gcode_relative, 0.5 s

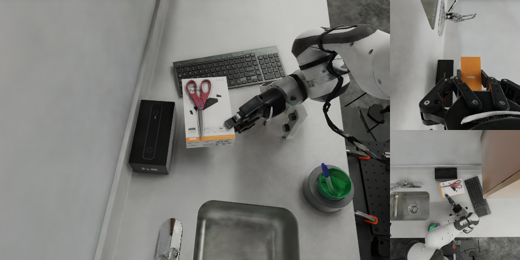R 599 -60 117, 79 61 0, -1 1 100, 42. Camera 648 303 809, 5 -45 -89, -100 -9 -1

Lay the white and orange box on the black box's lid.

G91 G1 X64.4 Y28.5 Z0.2 A-0.2 B0.0 C-4.9 S2.7
